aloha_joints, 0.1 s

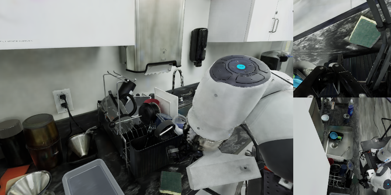R joints -49 -32 97 -156 9 155 82, 362 189 280, 29 -35 -89, 71 70 -4, 57. Camera 244 552 622, 55 -76 -35, -81 -58 -1
[-0.855, -0.550, 1.690, -2.724, 0.165, 2.710, 1.436, 0.65]

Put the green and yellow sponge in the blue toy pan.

[-1.095, -0.825, 2.096, -2.537, 0.209, 2.720, 1.718, 0.64]
